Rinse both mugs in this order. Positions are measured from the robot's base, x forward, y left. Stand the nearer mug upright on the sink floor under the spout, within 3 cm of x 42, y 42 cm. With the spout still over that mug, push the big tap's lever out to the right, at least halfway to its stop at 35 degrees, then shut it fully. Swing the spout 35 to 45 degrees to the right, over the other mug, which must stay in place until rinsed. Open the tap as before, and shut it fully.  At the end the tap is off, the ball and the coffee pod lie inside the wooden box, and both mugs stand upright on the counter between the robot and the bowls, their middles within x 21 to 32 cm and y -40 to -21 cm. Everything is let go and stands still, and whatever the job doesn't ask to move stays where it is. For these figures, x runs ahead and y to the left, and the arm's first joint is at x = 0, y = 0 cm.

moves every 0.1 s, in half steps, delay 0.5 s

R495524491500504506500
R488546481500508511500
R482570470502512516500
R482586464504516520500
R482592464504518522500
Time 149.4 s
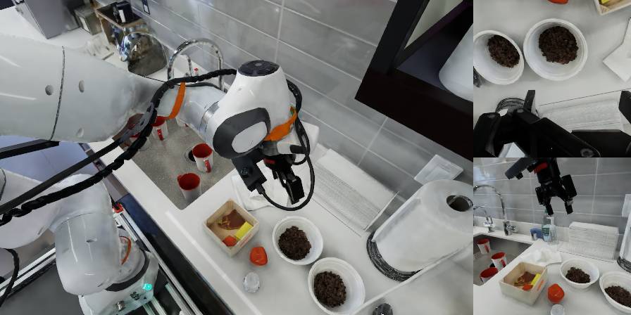C553 R535653336525596486465522591088e415552297

R492570473504514516500
R493570477504514516494
R492574475505514518494
R488584470505516519500
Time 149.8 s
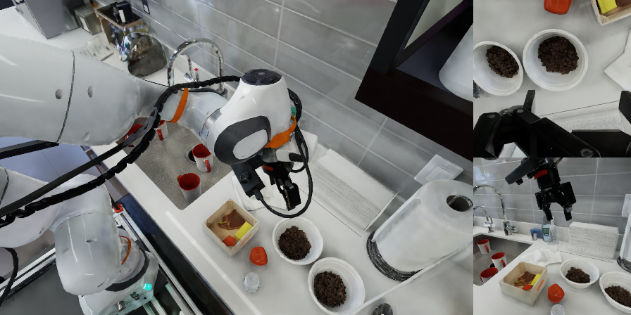C553 R532661333518597485467521592088e418552298

R495570476506512515500
R494574474506512515500
R494578472507512517500
R490582469505514518500
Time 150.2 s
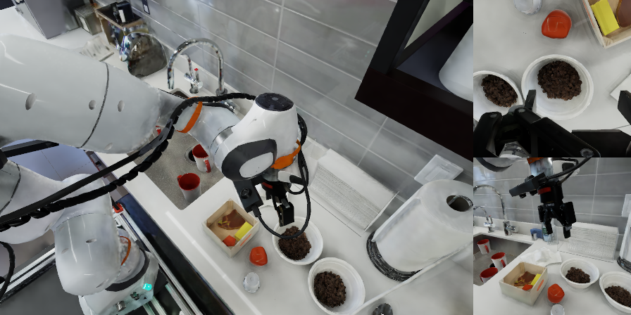C553 R529670329509598484471518594084e424551300

R494570472504510516500
R497564475503510514500
R501556480504508511500
R504548483504508509500
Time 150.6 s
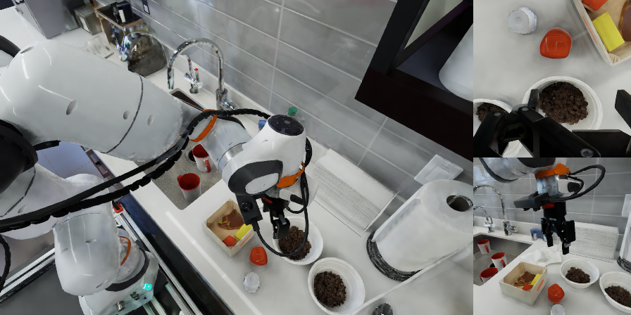C553 R526681325499599485477514596082e431551302

R507542484505506507500
R510534487505504507500
R513528489504504505500
R513524490504504505500
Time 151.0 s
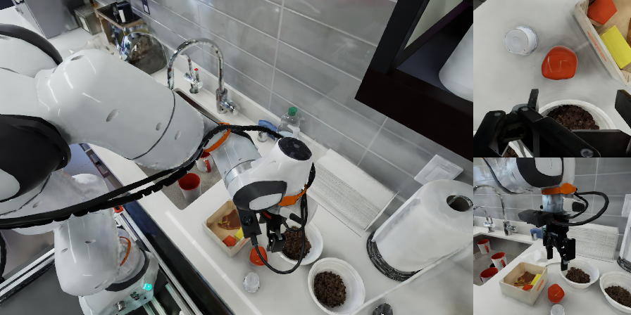C553 R523691321489598486481512598082e439552305

R514522492
R514522492503504503500
R513522490
R516516492503502503500
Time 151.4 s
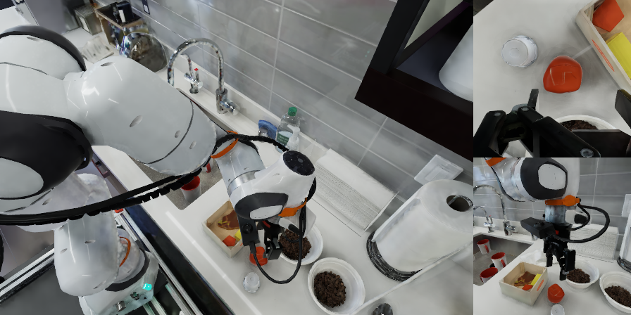C553 R521697318484598488484510598082e444553307

R517512493
R518506497
R516504498
R516502498
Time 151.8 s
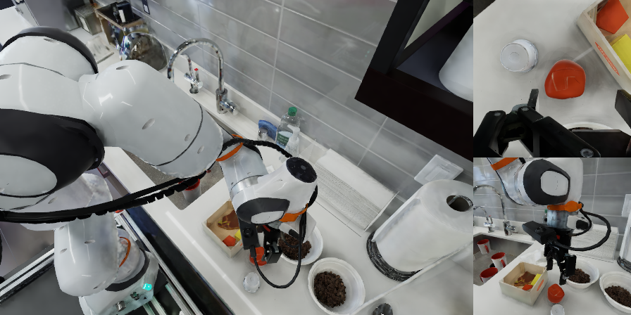C553 R520700317482598488485509599082e447554307

R514502499
R514502499
R510502498
R504502499
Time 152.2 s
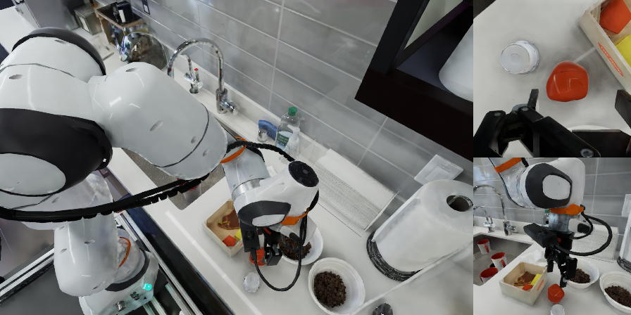C553 R520701317480597489486509599082e449554308

hold
hold
hold
hold
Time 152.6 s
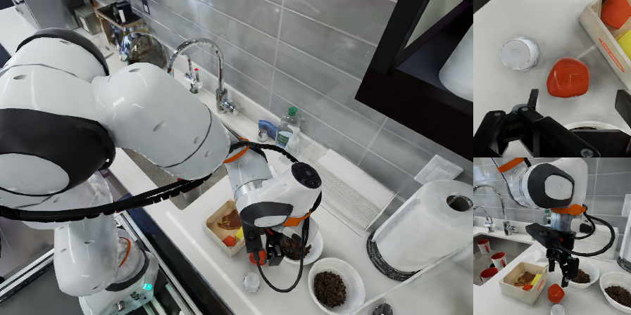C553 R522701317481598490486508599082e450555308

R493526498
R485556495
R480580493
R474592489
R477578490
R482560492
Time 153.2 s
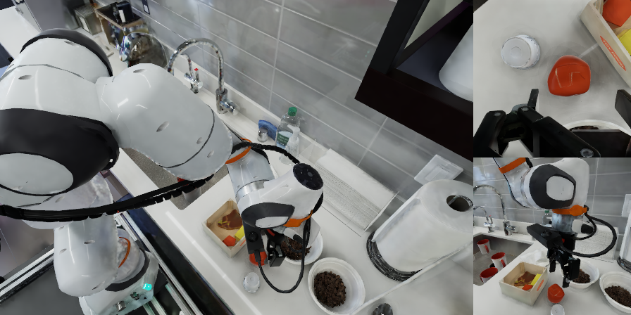C553 R522702316480598490486508599082e451555309

R486538497
R489522500
R490512502
R493506503
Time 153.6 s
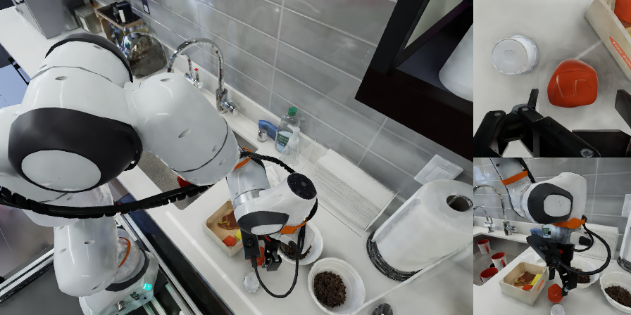C553 R521711316481598490486508599082e457557311

R493504503
R491504504
R491504504500500500460
R491502504500500500460
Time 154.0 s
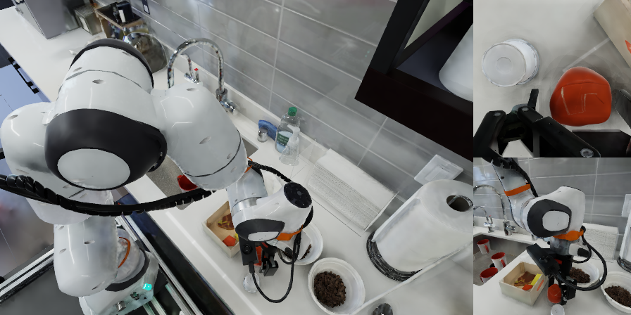C553 R520718314480597489486508599082e462560313

R491502504500500500460
R493502503500500500460
R493500503500500500460
R493502503500500500460
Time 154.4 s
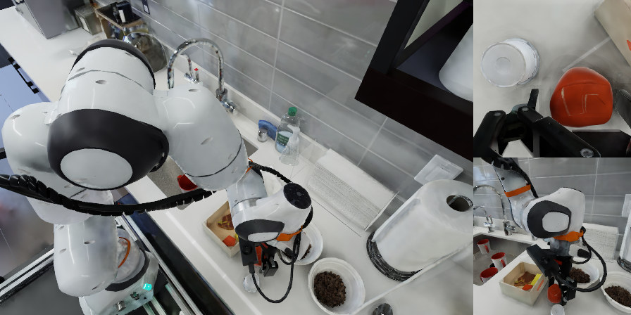C553 R520718314480597489486508599080e462560313

R493502503500500500460
R493502503500500500460
R493502503
R493502503
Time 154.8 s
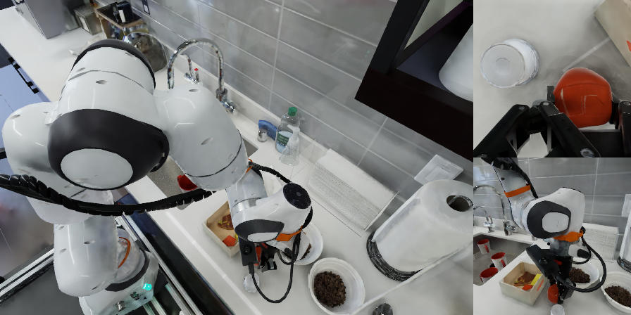C553 R519718314480597489486508599051e463560313

R493502503
R493502503
R493476503
R493452503
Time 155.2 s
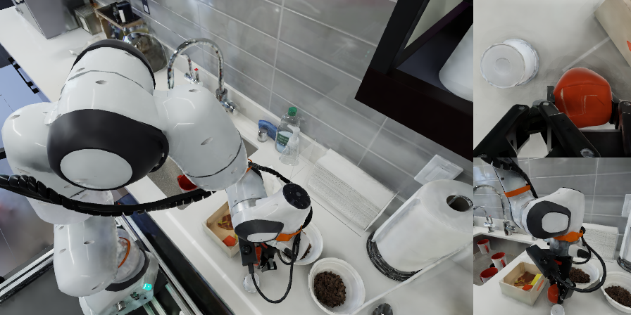C553 R519718314481598490486508599051e462560313

R491418504
R493388503
R490366506
R484358513
R482392509
R484428504
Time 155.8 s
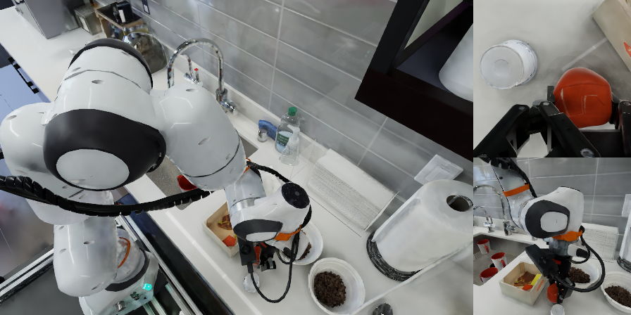C553 R519717315481598490486507599051e460559312

R485460495
R488480492494500502490
R492484490493500503490
R496484491494500502490
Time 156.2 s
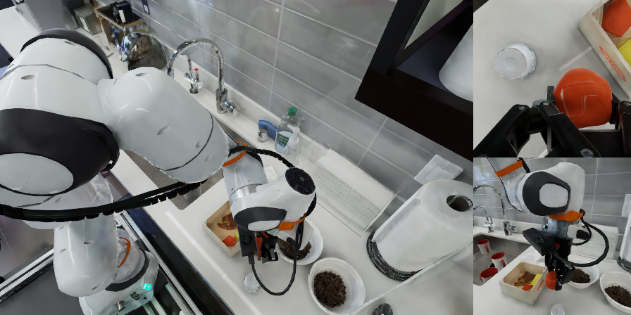C553 R519703317481598491486506599051e449555308

R500484494
R502486495
R505490496
R505494496
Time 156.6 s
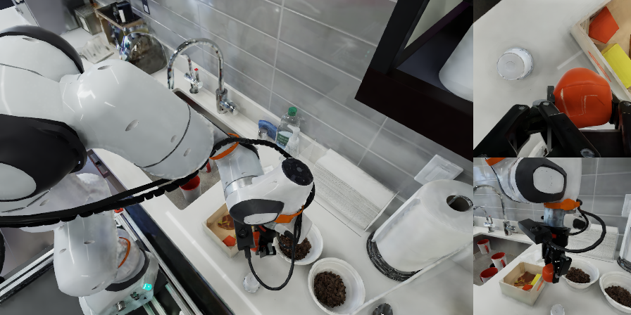C553 R517698318481598492486506599051e443553306

R506498498
R504500500
R503502501
hold
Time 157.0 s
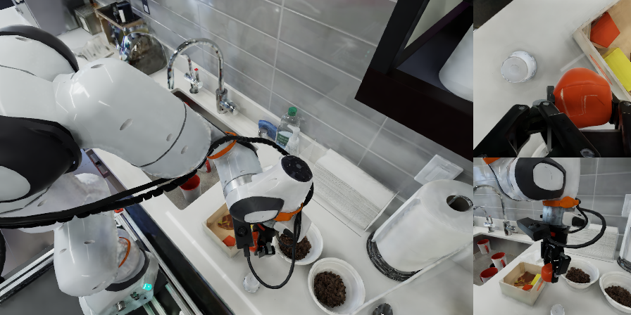C553 R516696318481598490486508599051e441553305

hold
hold
hold
hold
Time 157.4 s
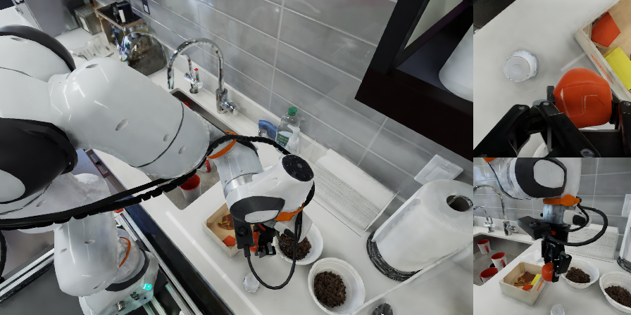C553 R517695317481598490486508599051e441552305

hold
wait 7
R485500523504502499490
R471500546508502499490
R454498569513504499490
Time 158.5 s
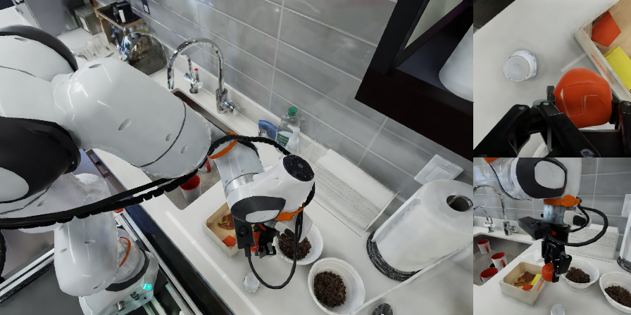C553 R517696317481598489486508599051e441553305

R440498588517506500490
R435496587518506497490
R433494588520508496490
R434492585521508494490
R437494582521508494490
R442518572519508493490
R448540561517508493490
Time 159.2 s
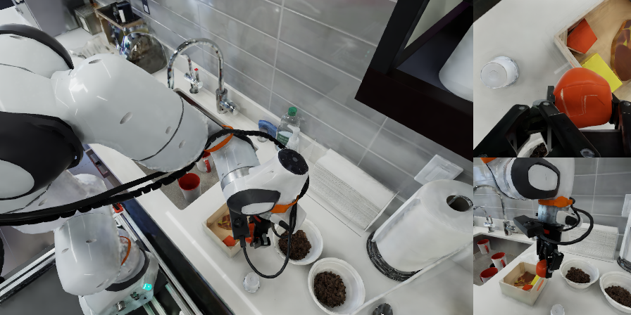C553 R511696327478597494486503599051e440552306

R457552549514506492490
R470560529509504495490
R485560512507502495490
R494556502505502496490
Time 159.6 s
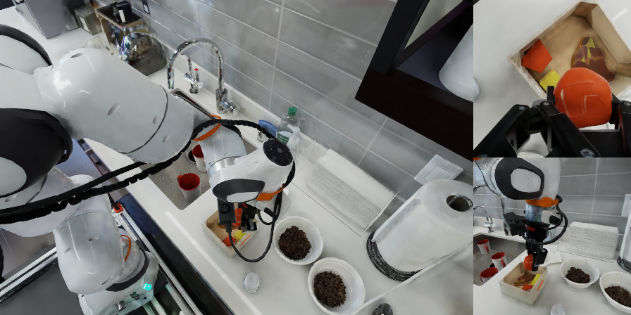C553 R504696338478598501488496599051e436552306

R499550498
R499542498
R500534500
R501528502
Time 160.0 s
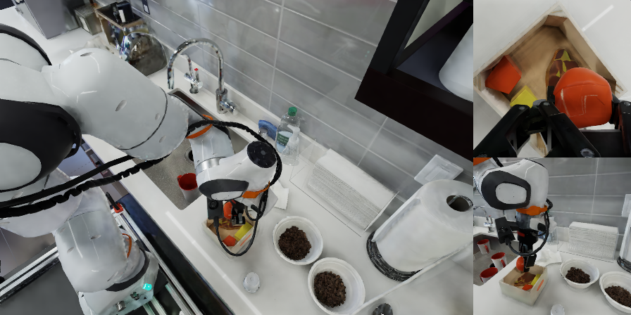C553 R498703346479598507491491599051e438552308

R503526501
R503526503
R503524503
R505518502502500495514
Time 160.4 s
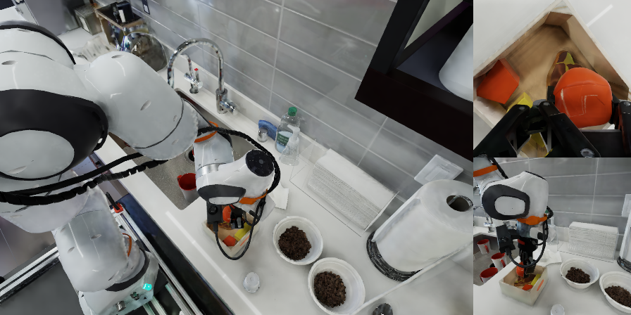C553 R498709345479597508491490599051e443553312

R505512502502500495512
R505508502502500495512
R505506502502500495505
R505506502
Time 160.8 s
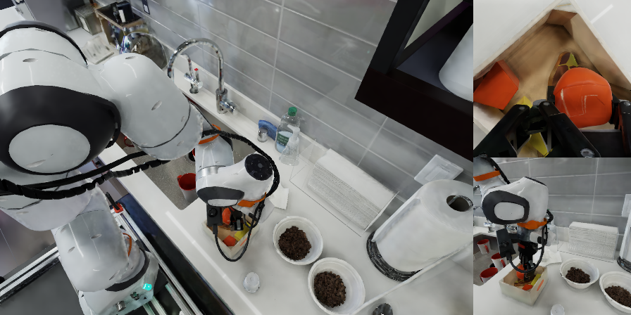C553 R498711345479597508491490599051e445554313

R503506501
R499504498
R497502497
R497500497
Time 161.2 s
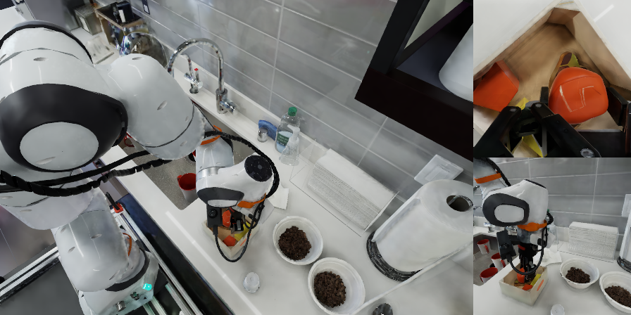C553 R498712345479597508491490599063e447554314

R496500495
R497498497
R499498496
hold
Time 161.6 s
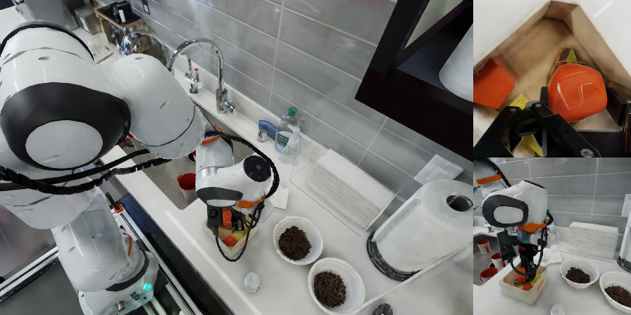C553 R499713346481598509491489599063e447555315

hold
hold
hold
hold
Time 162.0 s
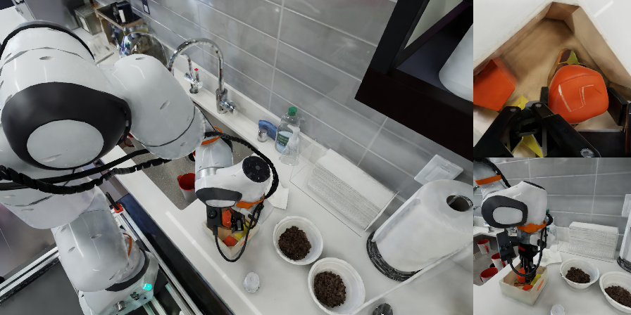C553 R498713346481598509491490599063e447555315

hold
hold
hold
hold
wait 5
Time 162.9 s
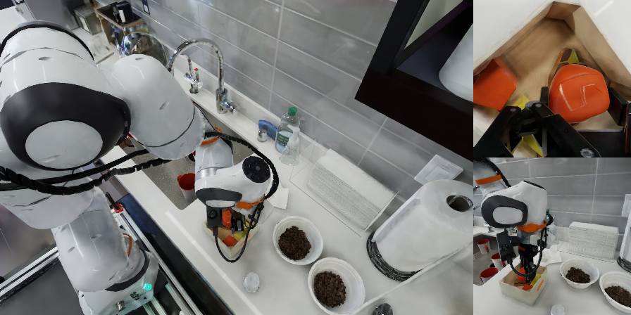C553 R498713346481598509491489599063e447555315

R505464496
R510426494
R515390479
R519362467
R524386441496506500500
R527420421493506498500
R527456408491506499500
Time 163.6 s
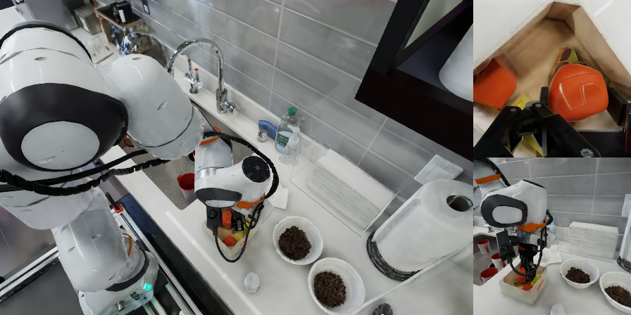C553 R499712346482598509490489599063e445554313

R515484428493506503500
R514496426493504503500
R519498422493502503500
R525496409491502504500
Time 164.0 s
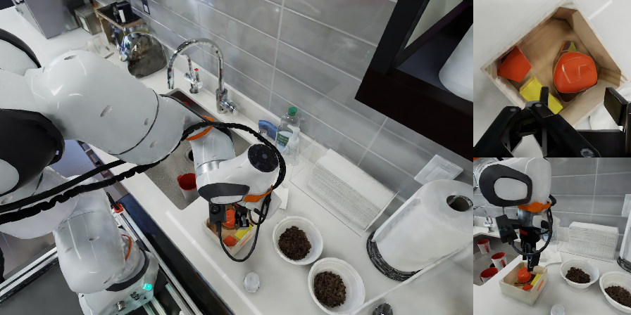C553 R502696341483598509489489599063e433551304

R519494426493500503500
R524490424493500503500
R530486422493500503500
R534482416493500503500
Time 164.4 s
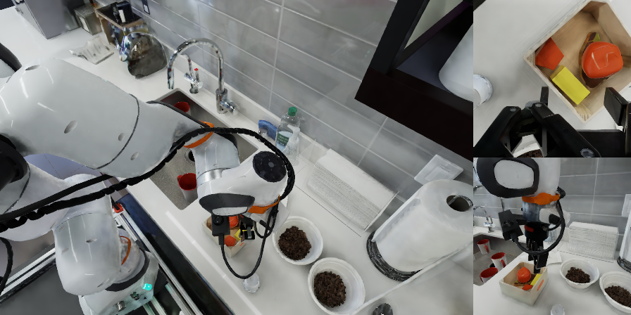C553 R506692330485599507493492599063e428551300

R529484426493500503500
R528486433493500503506
R524488441493500503506
R524488446493500505500
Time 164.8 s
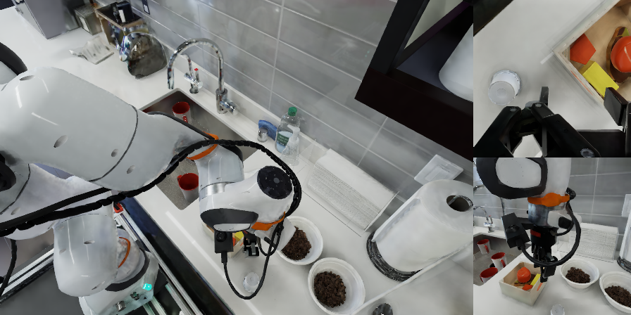C553 R509692319486599505494494600063e428551299

R522490451493500505500
R519490456493498505500
R517494461493498505500
R516496464494498507500
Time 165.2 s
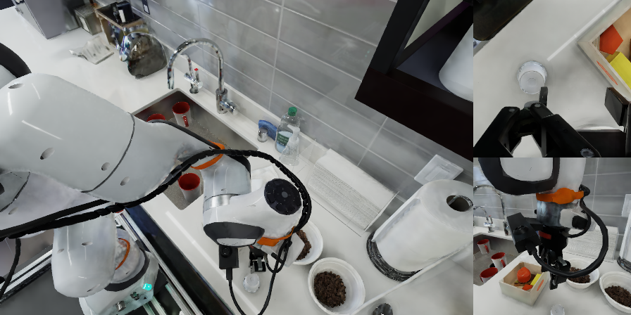C553 R513690309487599503495496600066e427551298

R515496466494498507500
R515496466494500507500
R515498466494500507500
R514500471494498507500
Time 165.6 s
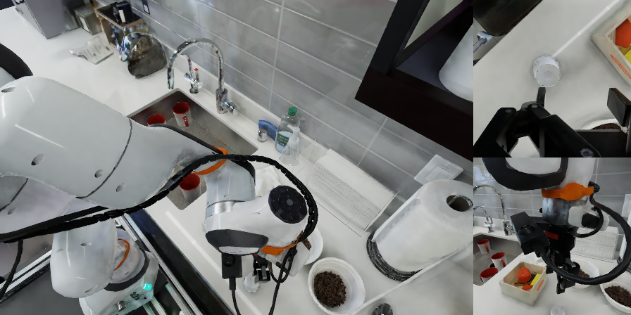C553 R515689304488599502496498600069e427551298

R511502474494498507500
R509502479494498507500
R508502482496498506500
R509502484496498506500
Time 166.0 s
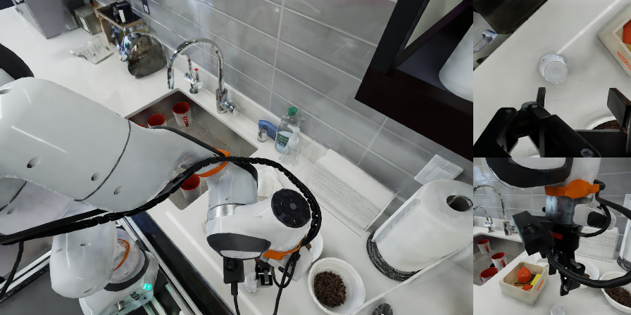C553 R516688301488599501496498600069e427551297

R509502484496498506500
R508502486496500506500
R508502493
R504502499
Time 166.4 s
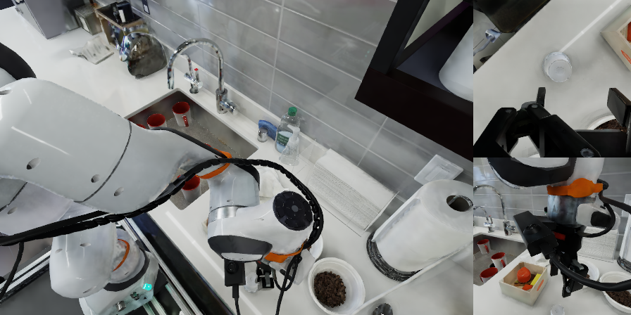C553 R516688300489599501496499600069e428551297

hold
R500500504
R498498505
R499498503
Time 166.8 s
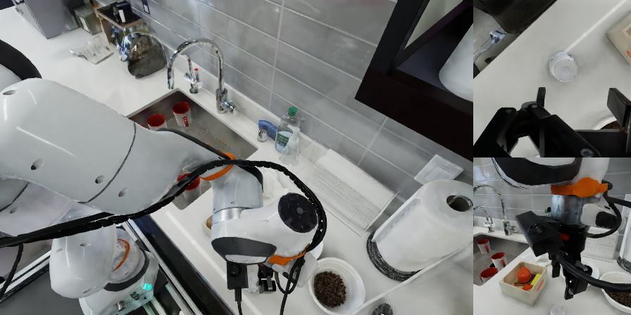C553 R517688298487599500496500600069e429551298

hold
hold
hold
hold
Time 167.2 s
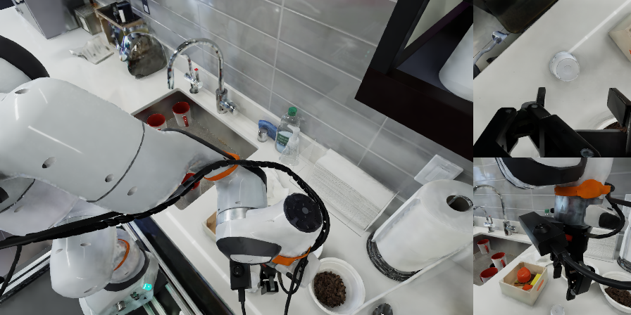C553 R518688298485599499495500600069e431551298

hold
R494526502
R490556502
R486586503
R486608503
R489606504
R491604504
